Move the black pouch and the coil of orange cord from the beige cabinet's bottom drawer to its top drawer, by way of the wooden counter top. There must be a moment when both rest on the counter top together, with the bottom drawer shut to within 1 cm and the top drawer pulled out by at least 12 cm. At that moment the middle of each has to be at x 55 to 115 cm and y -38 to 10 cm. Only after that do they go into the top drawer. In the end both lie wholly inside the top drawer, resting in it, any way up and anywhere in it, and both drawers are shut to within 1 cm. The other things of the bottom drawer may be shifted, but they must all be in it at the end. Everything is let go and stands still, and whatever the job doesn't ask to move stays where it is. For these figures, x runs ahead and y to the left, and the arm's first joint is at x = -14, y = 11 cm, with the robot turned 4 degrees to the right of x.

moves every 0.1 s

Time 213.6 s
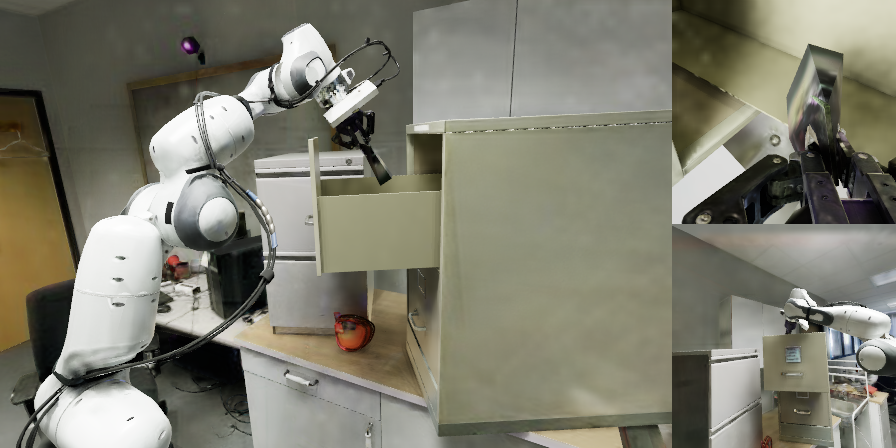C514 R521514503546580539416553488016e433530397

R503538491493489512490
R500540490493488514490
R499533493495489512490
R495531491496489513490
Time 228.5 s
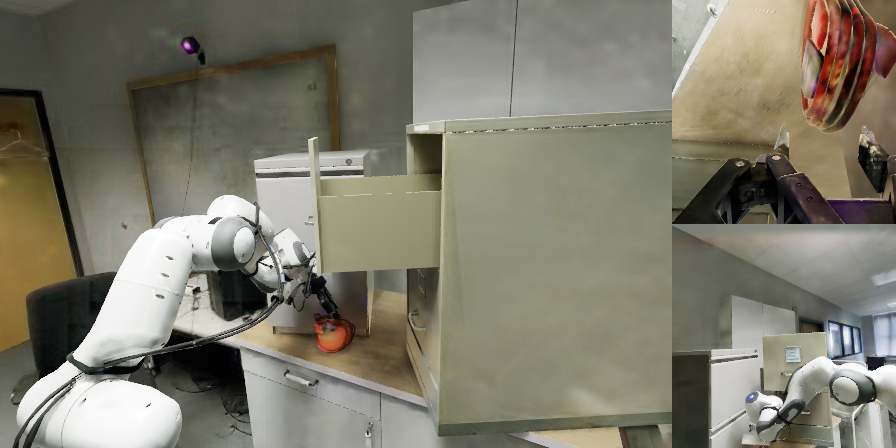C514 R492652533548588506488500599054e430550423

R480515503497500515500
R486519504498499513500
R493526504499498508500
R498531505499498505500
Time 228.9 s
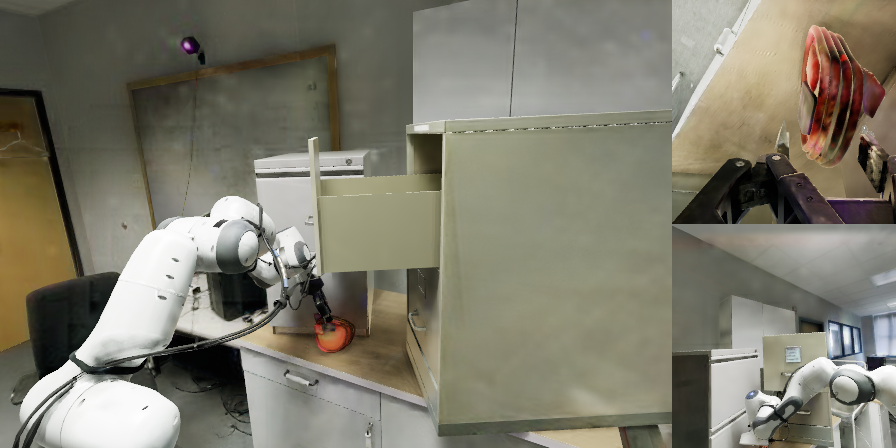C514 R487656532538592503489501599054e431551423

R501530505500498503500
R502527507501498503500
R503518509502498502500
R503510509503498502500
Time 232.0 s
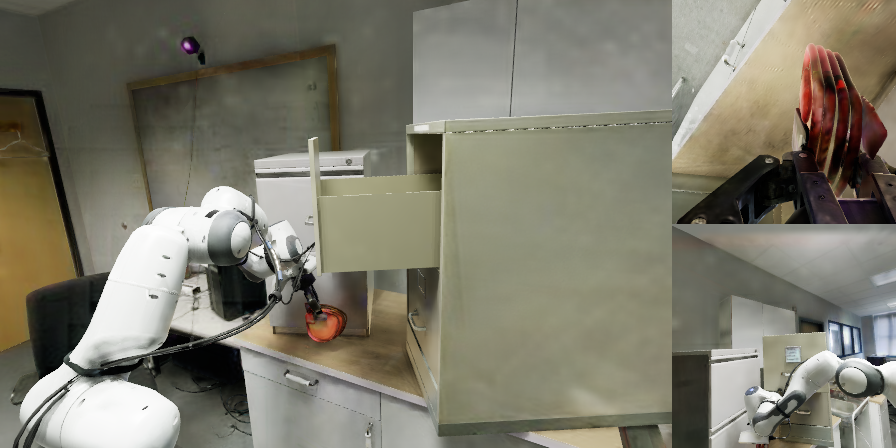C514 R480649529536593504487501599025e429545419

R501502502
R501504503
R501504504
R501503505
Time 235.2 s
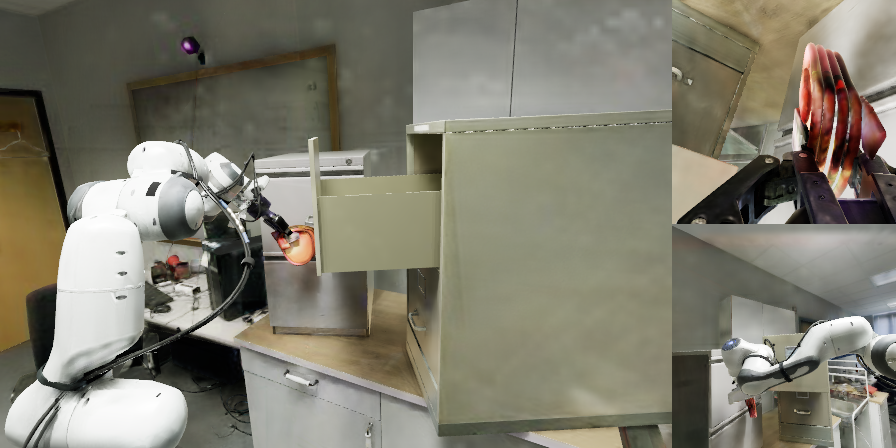C514 R459578534565574519453520586025e412528402

R490420483494487487490
R491420482494487487490
R492419481494487487490
R493420480494487487490
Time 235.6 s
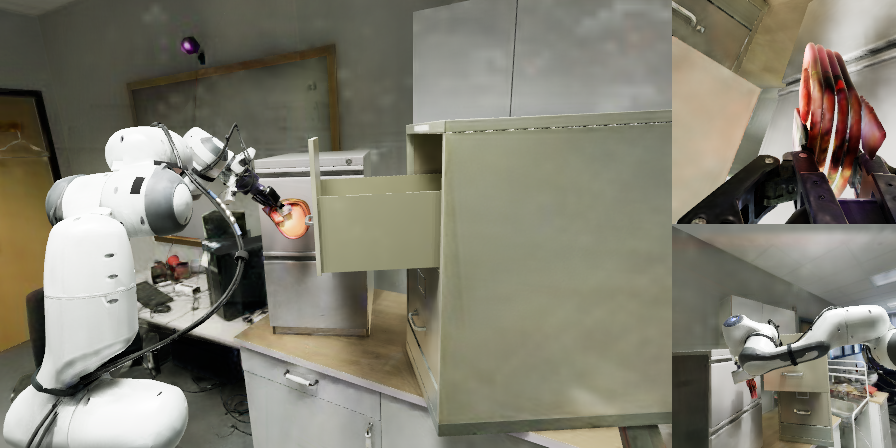C514 R454555531569568525444527578025e409524395

R494420480494488487490
R495420479494488487490
R495420479494487486490
R496420478494487486490
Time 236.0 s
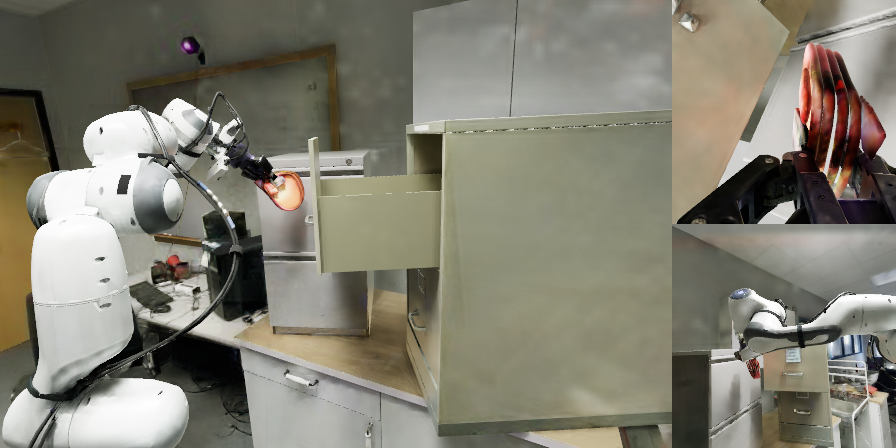C514 R452531527571562533438535570025e408522390

R497421477494487486490
R500421476493487487490
R502421475493487487490
R506422475493487486490
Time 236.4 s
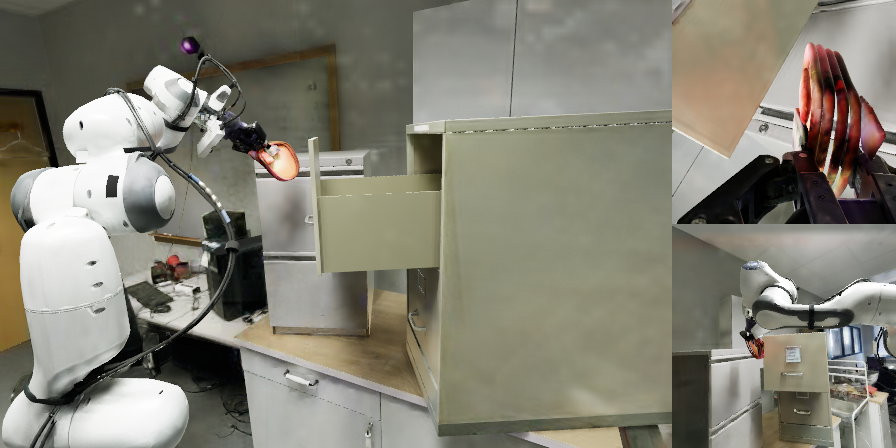C514 R450508521572556541433544559025e407520385

R509423474492487486490
R518426474491487486490
R527429474490487486490
R542440476489489487490
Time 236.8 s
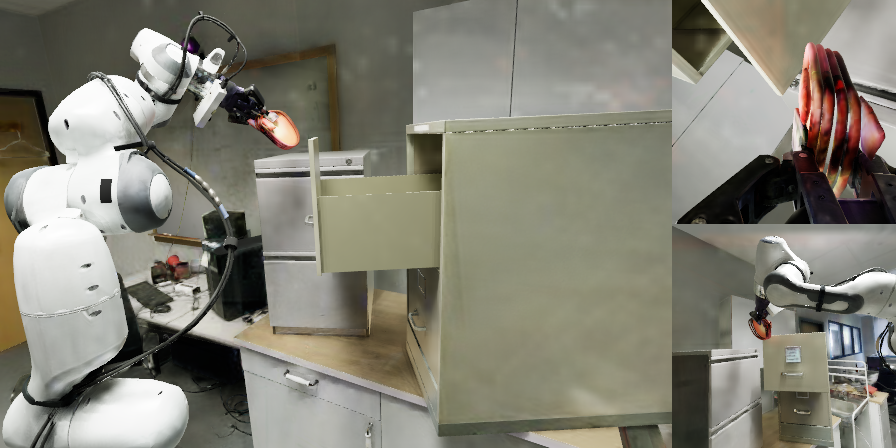C514 R454486513573550547431556547025e408519383

R552450478487490488490
R556468485487492490490
R556482492488493492490
R554492499489494494490
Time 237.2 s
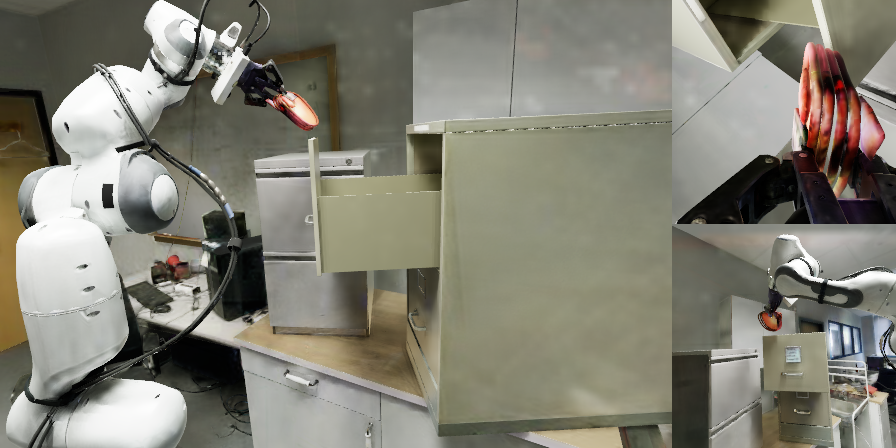C514 R469477506573550546433565535025e410520384

R539495505492495495490
R539499506493496495490
R540502505493496496490
R546504503492496496490
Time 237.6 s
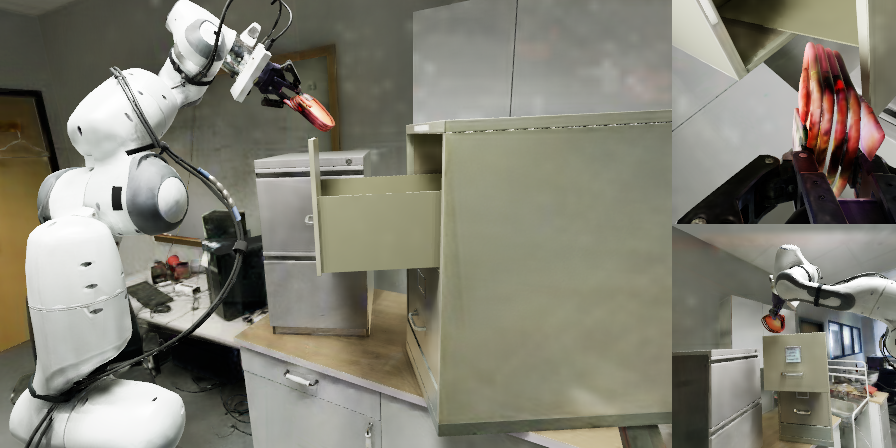C514 R479478505573553544433569529025e413521386

R540502502493497496490
R541504502493498497490
R541508503493497497490
R545511502492497498490
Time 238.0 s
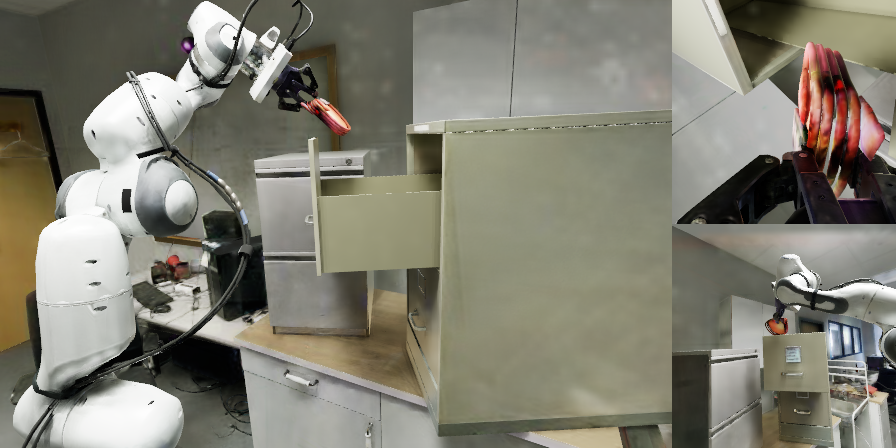C514 R491482504572556540433571522025e416522390

R538508502494498498490
R539510501494498498490
R540513501494498499490
R544517500493498500490
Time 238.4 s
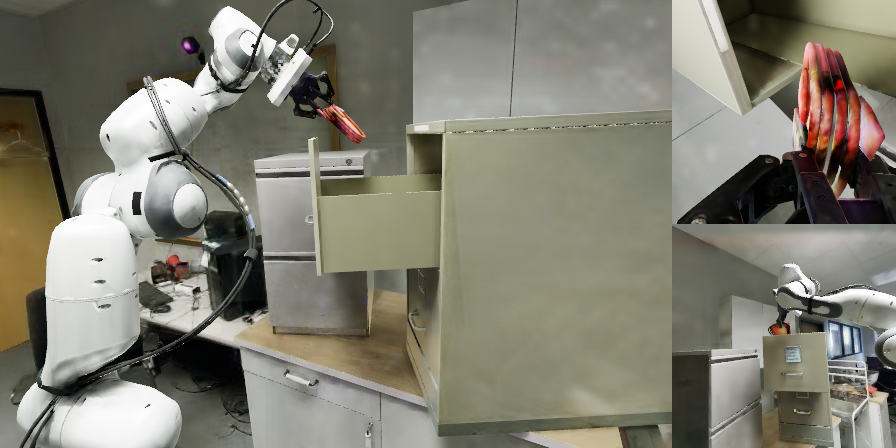C514 R501488504571560537432571517025e420524393

R537512500494498499490
R537515499494498500490
R536519498494498501490
R539523496494498503490
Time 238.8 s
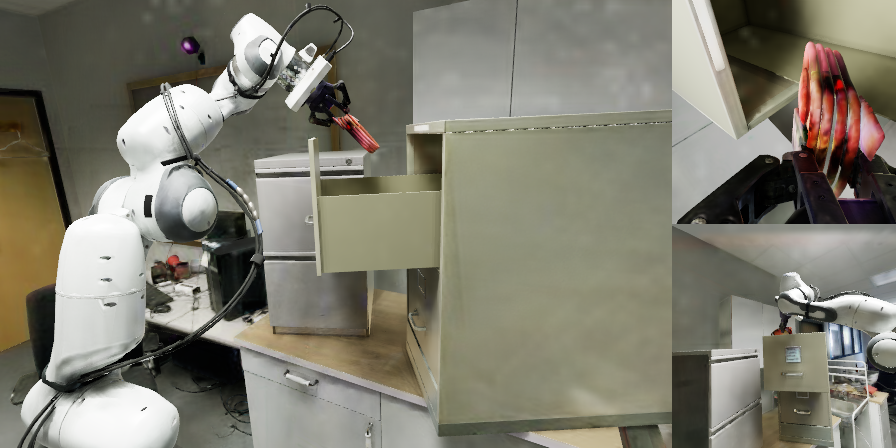C514 R511495503569564534429570512025e424526396

R533517496495499502490
R533520493495499503490
R531525492495499505490
R532530489494499506490
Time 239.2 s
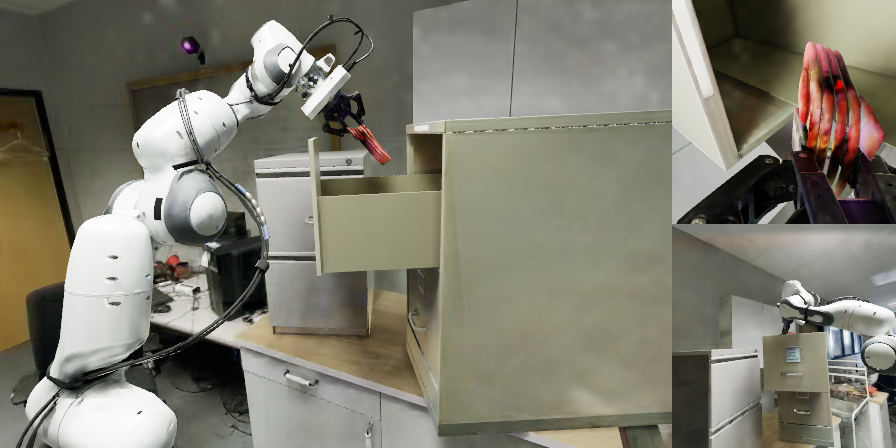C514 R519503502565569531426566509025e428528397

R527523490495500505490
R525526489495500507490
R522530487496500509490
R523535486496501511490
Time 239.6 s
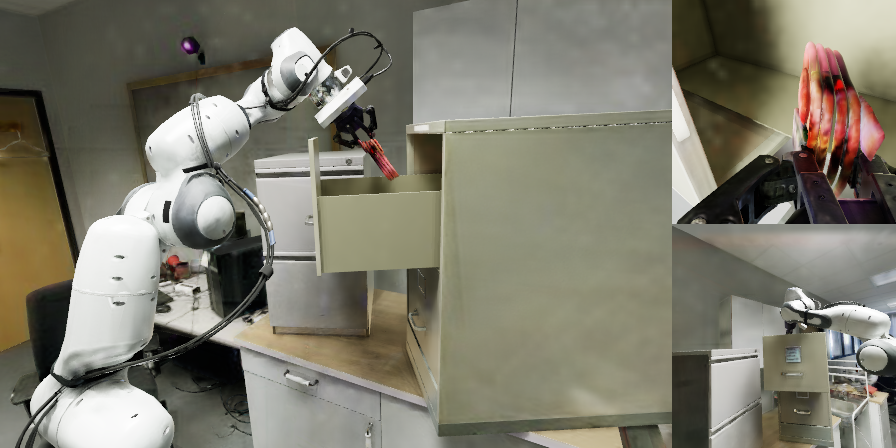C514 R525512499559576527420559507025e431530398

R520527487497501508490
R518529485497501510490
R514532484498502513490
R512534482499503515490
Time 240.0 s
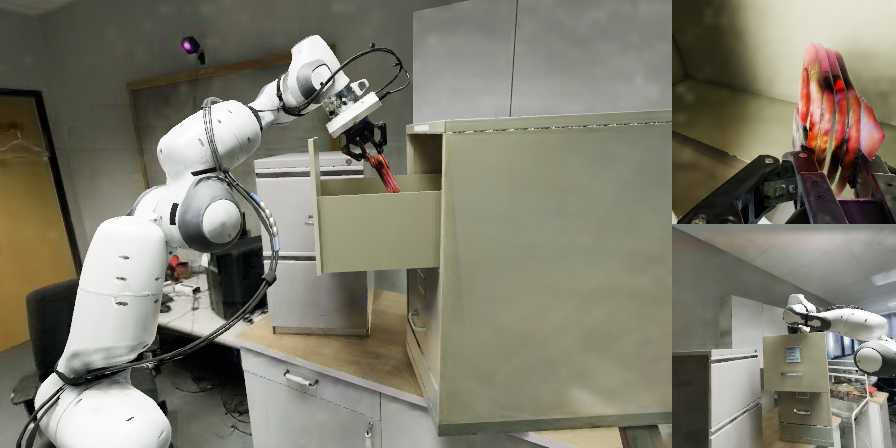C514 R529523495549584524413549508025e435531398

R511536478500504517490
R510537475501506520490
R507526480501505515490e515506498
R504523478502506516490
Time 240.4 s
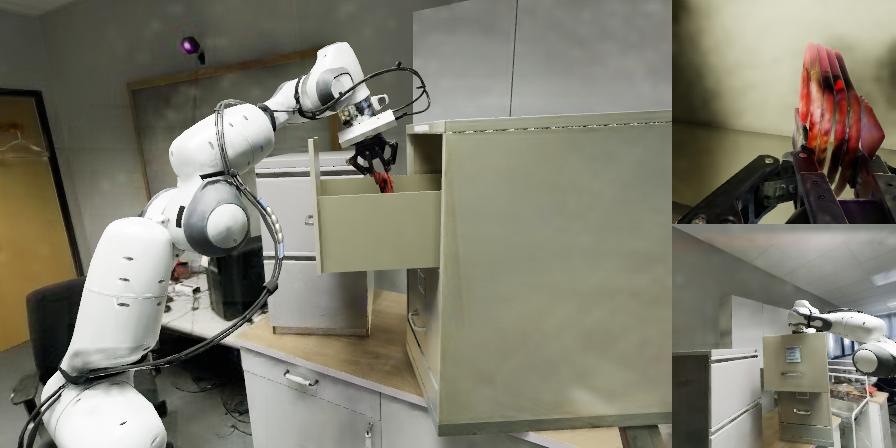C514 R531534489534591523406532512025e439532397

R500522477503508519490
R496520471504509522490
R496516469505509521490
R499509475504507515490e508497486
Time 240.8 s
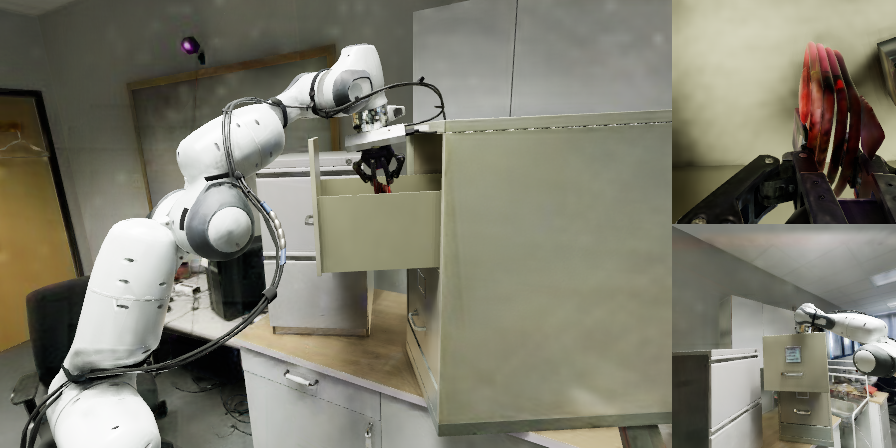C514 R530540481517596524403512520025e442533395

R498510480504505512490
R495511484503504510490
R493512486503504508490
R492513487502503506490
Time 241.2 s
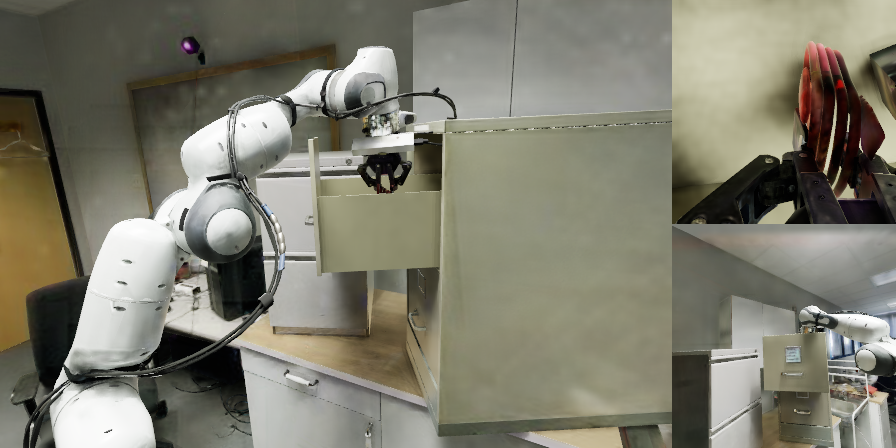C514 R530543478509596526403503522025e444532392

R492511490501503504490
R493510492501502502490
R494510493
R495510494
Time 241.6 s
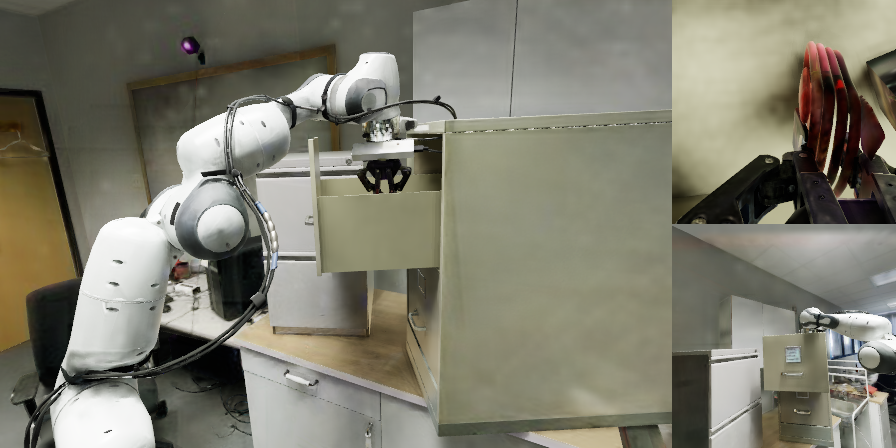C514 R529546477508596526403501523025e442530390

R496510493
R496509493
R496506493501502501523
R496503493501502501523
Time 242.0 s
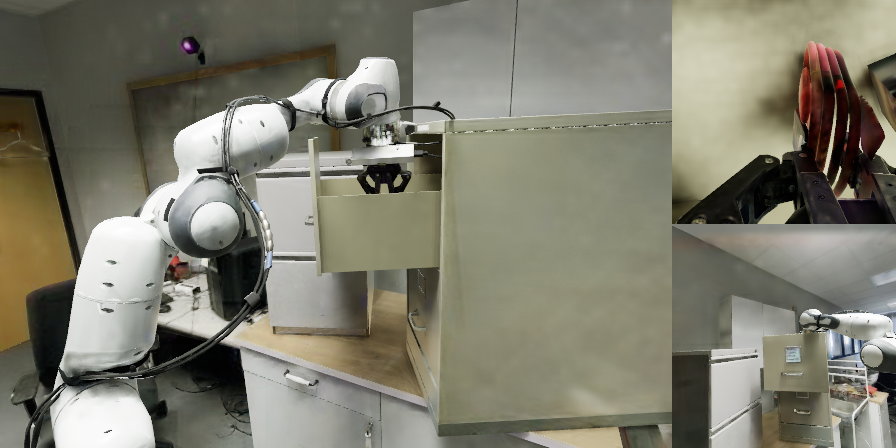C514 R529548477507596526403501523028e440529389

R496502493501501501523
R497503494501501501516
R498505494501501501507
R498507494
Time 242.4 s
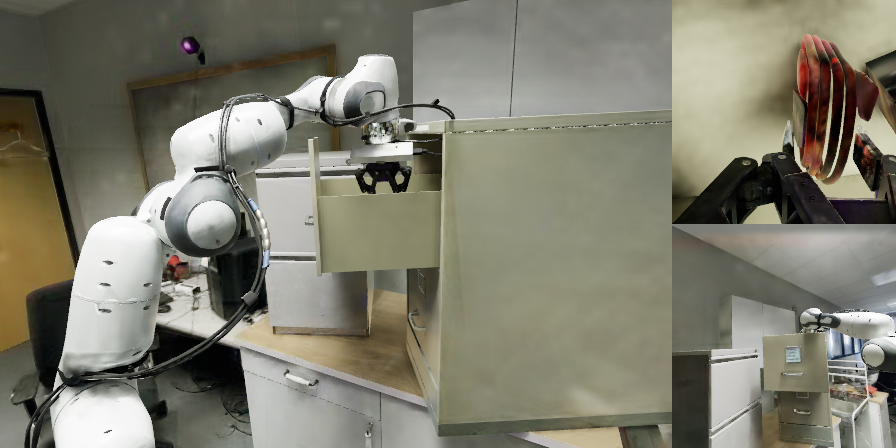C514 R529547477508596528403501523048e439528388

R498508494
R497508495
R498506497
R499504499
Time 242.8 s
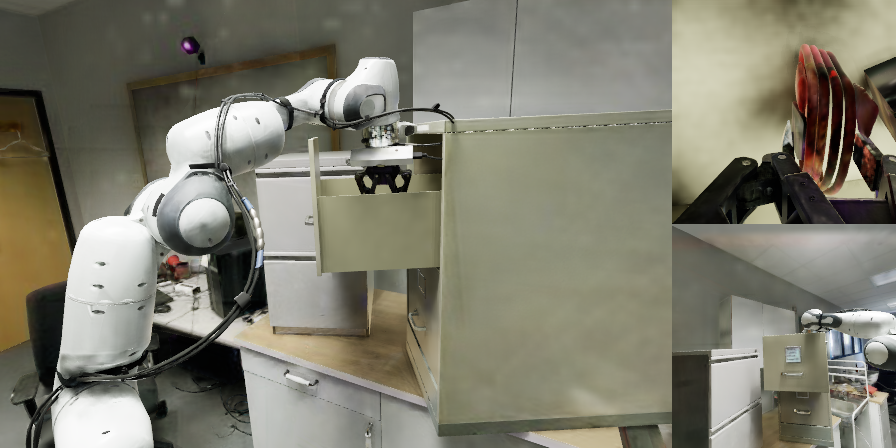C514 R528549475507596528403500524048e438527386

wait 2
R501499501
R501498501
R501498501
R501499501
R501499501
R501499501
R501499501
R501499501
R501499501
R501499501
hold
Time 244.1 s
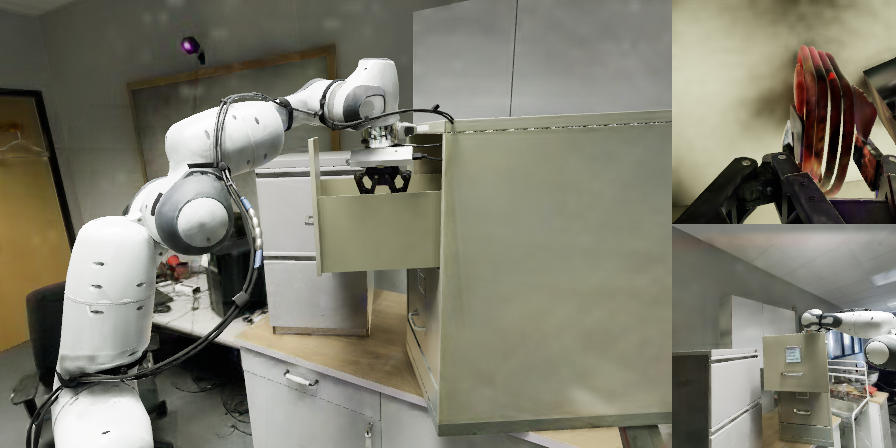C514 R528549475507596528403500524048e438527386

hold
hold
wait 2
R501487498499501500506
R500473496499501499506
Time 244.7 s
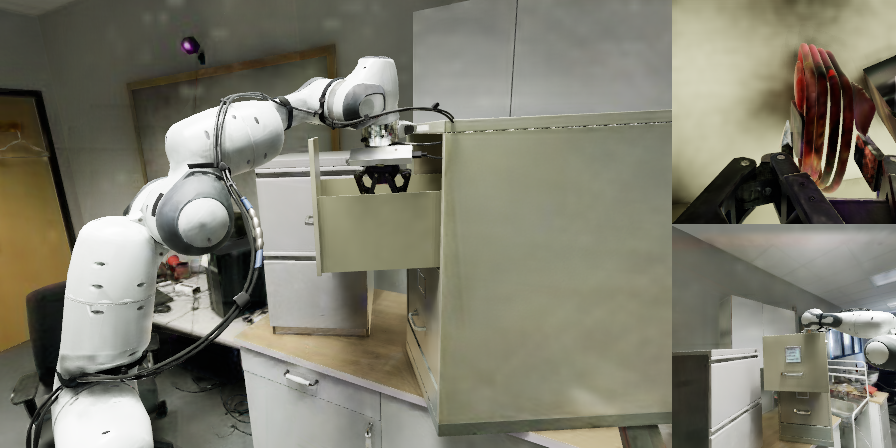C514 R528547475507596528403500524052e438527387

R502466504500502496505
R506466512501504492500
R509468525502506489500
R510471535502507486500
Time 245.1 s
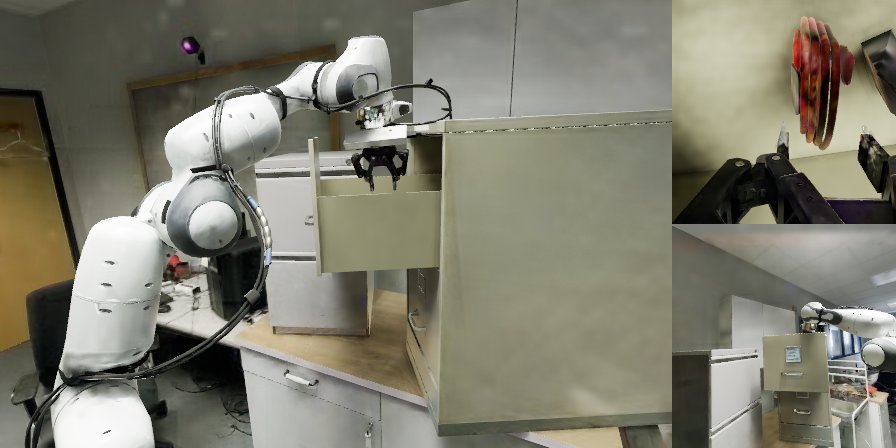C514 R528536479515594531404506527054e439529389

R508465544505509483500
R506460548506510480500
R497456543507510481500
R490454537507510482500
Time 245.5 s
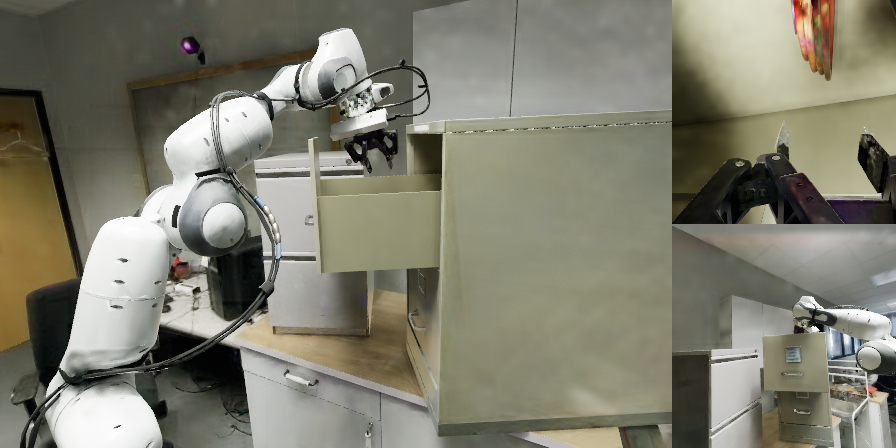C514 R528524493534587536409520537054e438531395

R493467522505508488500
R498482509502505492500
R505493500500503496500
R508498496499503497500
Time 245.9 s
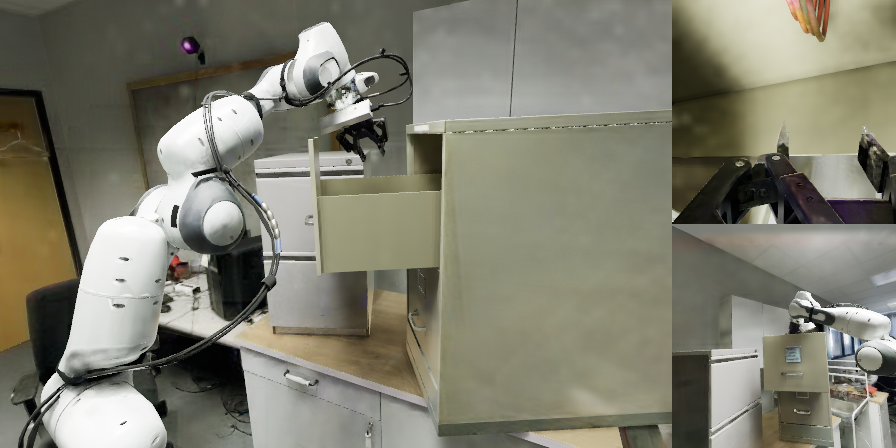C514 R525518497540583538412524541054e436531397

R507499496498502497500
R506499497498502497500
R504500499
hold
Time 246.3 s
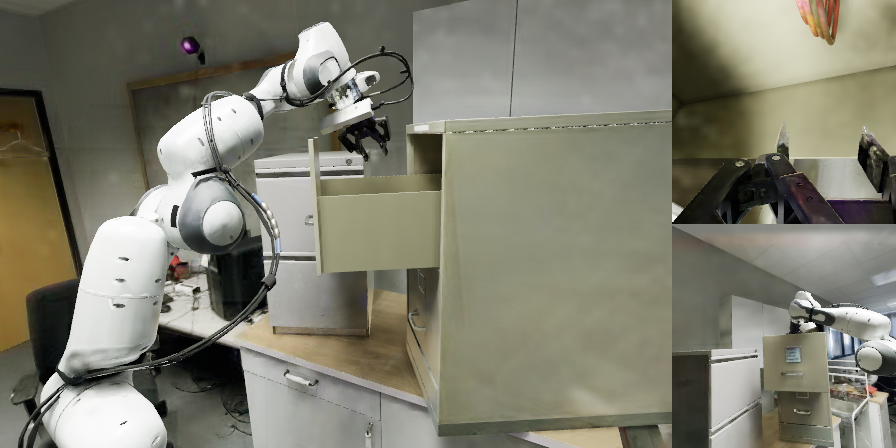C514 R527517496543583536413526542054e436531397

hold
hold
hold
hold
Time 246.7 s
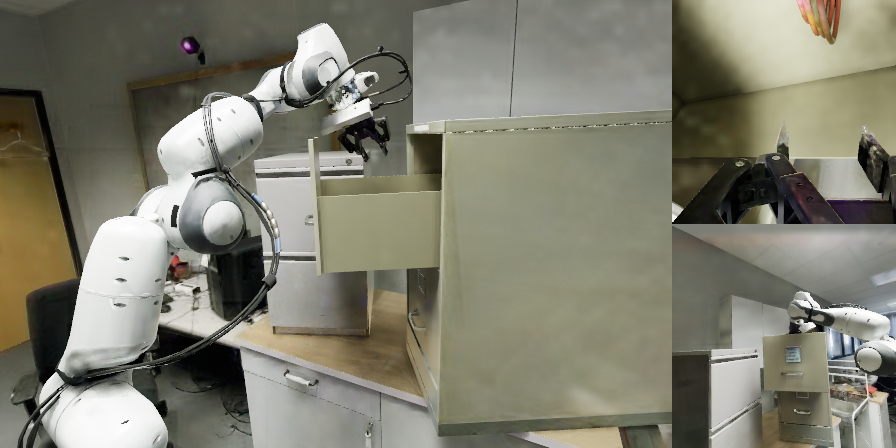C514 R527517497543583536414527543054e436531397

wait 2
R488483508504503496500
R475468516507506492500
R460457517509508490500
R448453512510509491500
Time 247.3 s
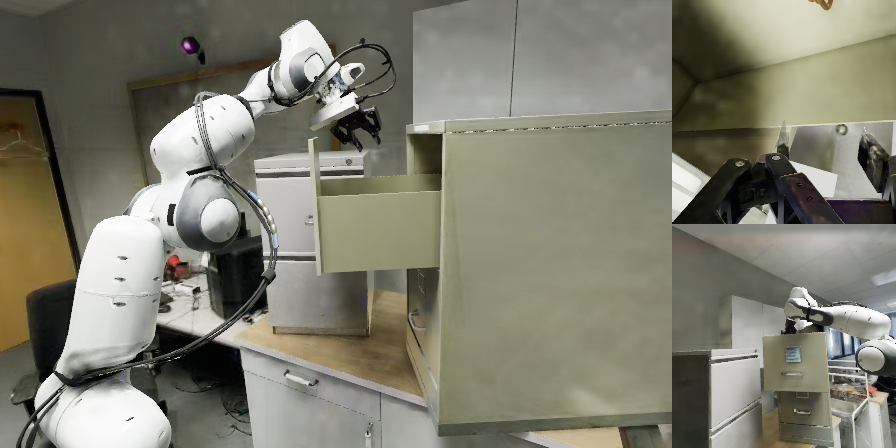C514 R521508503553576539419531550054e432530397

R444458500510509493500
R445466490510509495500
R448478481509507498500
R450488475508506499500
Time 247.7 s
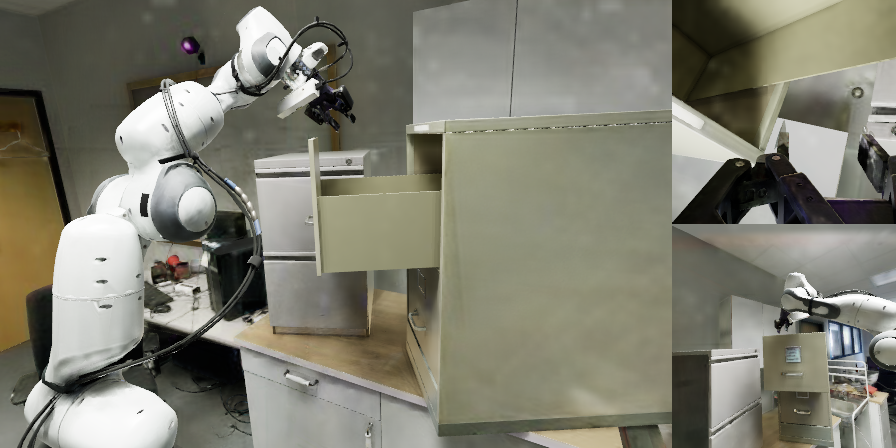C514 R506494504562566542426529561054e423524391

R453495472507505500500
R452503469507504500500
R450510466507503501500
R448515464507503501500
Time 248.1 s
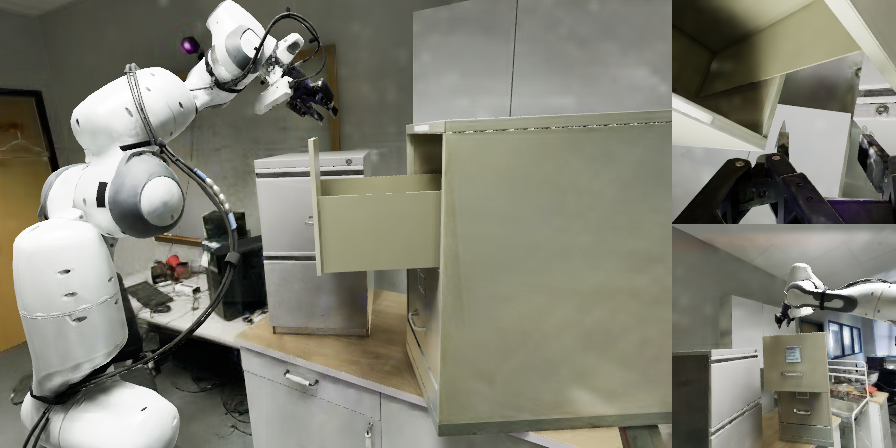C514 R495490499564562545430523568054e415519379

R459517469504502501500
R460522467504501500500
R461525465505501500500
R458528462506502500500
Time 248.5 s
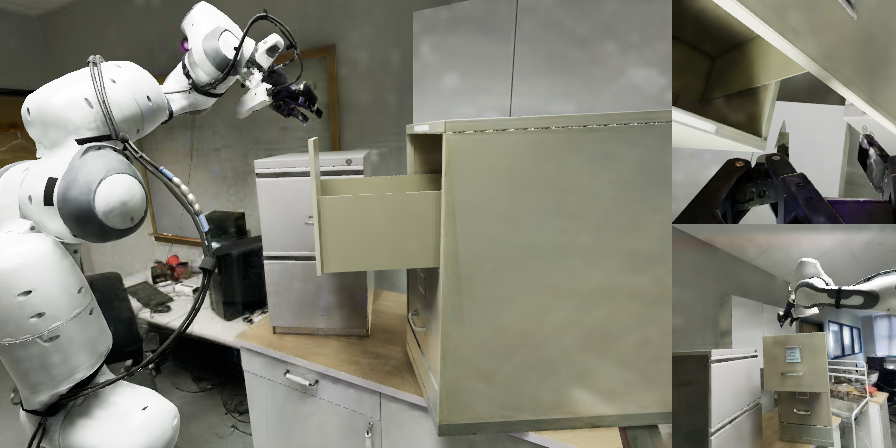C514 R485491492565559548432518571054e409517365

R465526466504501500500
R466530464505501501500
R467534462506501501500
R467539459506502501500
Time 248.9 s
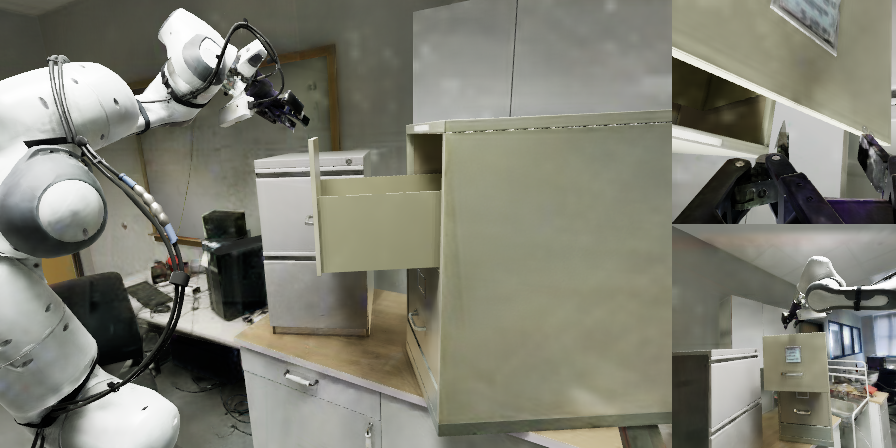C514 R478495484565556551433511573054e403517352

R471535465504501500500
R474539463505501500500
R477542462506501500500
R479546459506501500500
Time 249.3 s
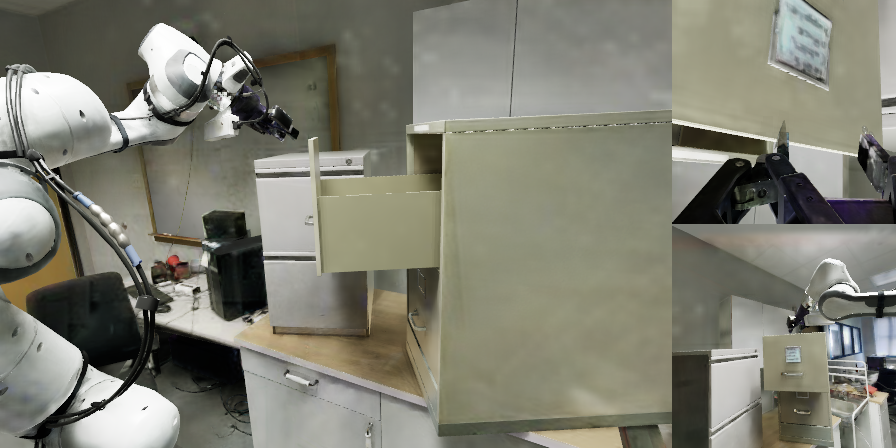C514 R472501478565554554433506574054e398520340

R487547459506501500500
R494547460506501500500
R508538467504501499500
R519530475
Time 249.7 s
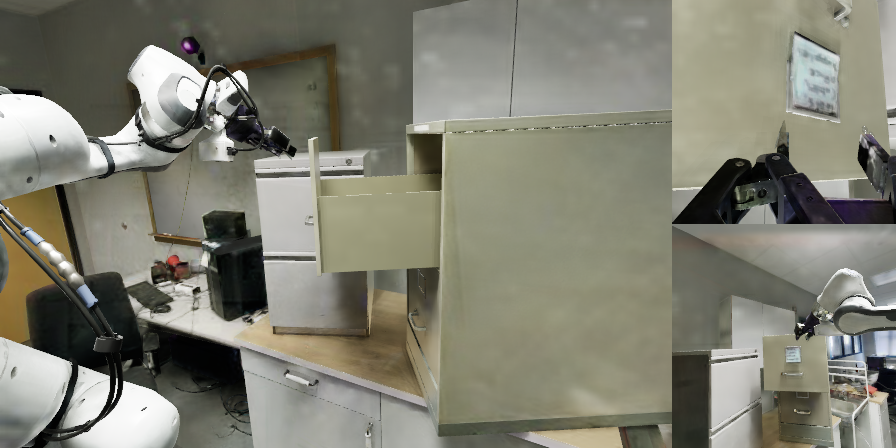C514 R472511469564551557434499575054e394525328

R521521483
R518516490
R514512493
R511510495
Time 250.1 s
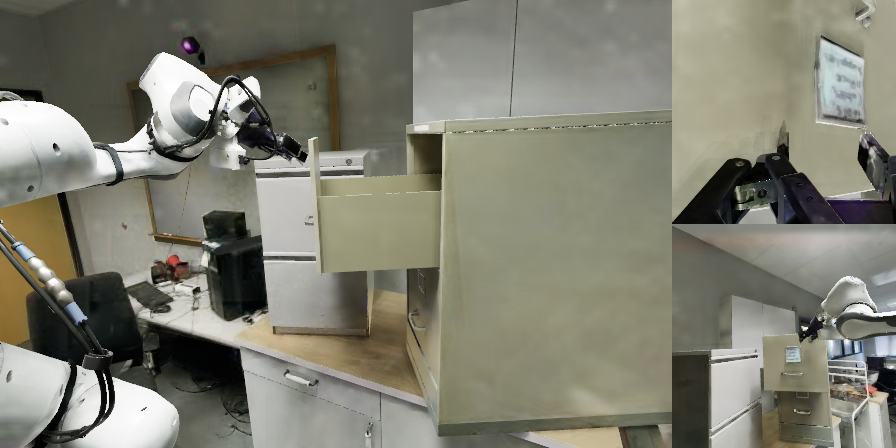C514 R478514466565550557435497576054e394525327

R513509497498499498500
R515509497498499498500
R526509497498500497500
R538509497498502496500
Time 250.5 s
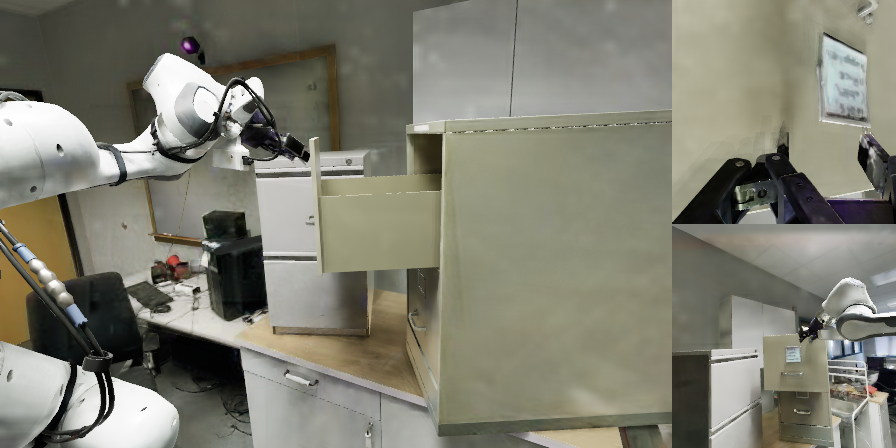C514 R480513466565549558435496576054e395525327

R552509497498503495500
R562509497498505494500
R563509496498505494500
R565509496498506494500
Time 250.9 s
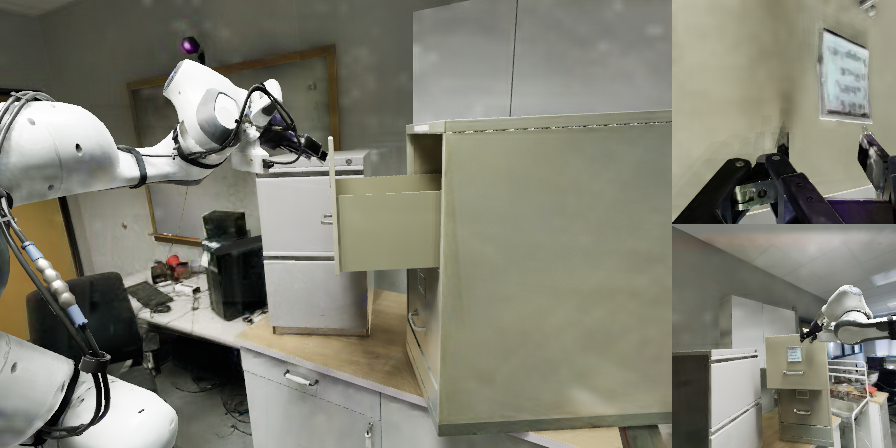C514 R491513467567545558437495577054e396523331

R566509496498506494500
R566509495497507494500
R568509495498507494500
R569509495498507494500
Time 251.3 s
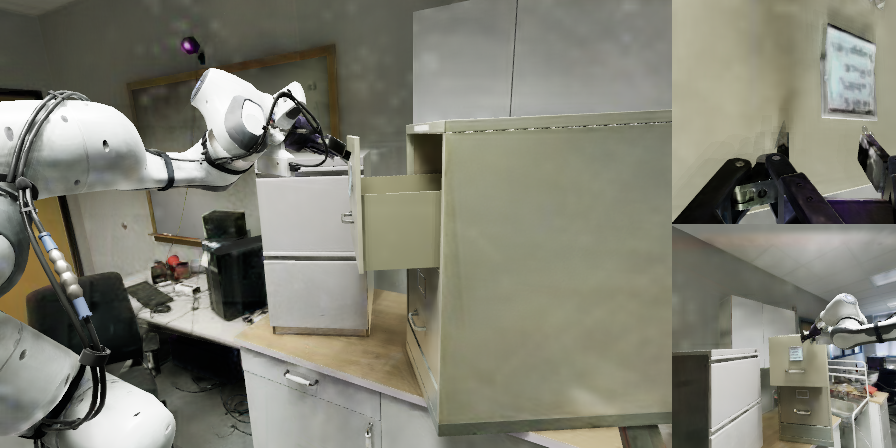C514 R505513468572541556439497579054e398521337

R569509495498507495500
R569508494499508495500
R569508494499508495500
R568508494499508496500
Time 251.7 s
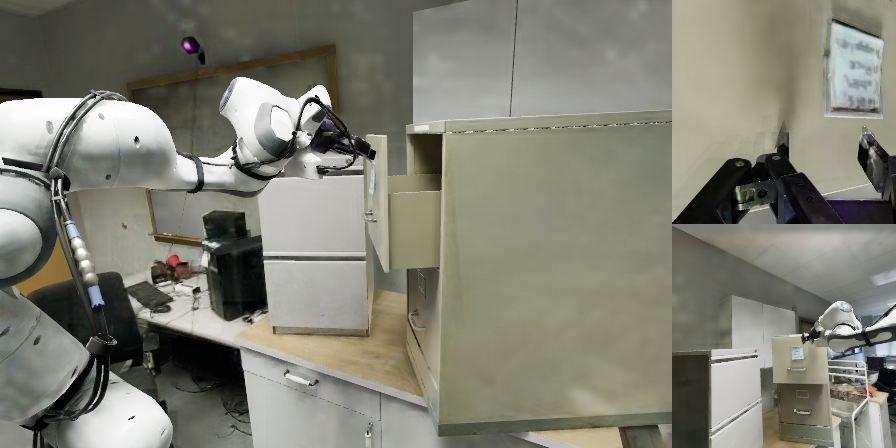C514 R520514468576536554443498582054e402518345

R569508493500508496500
R569508493500509496500
R568508493500509496500
R567508492500508497500
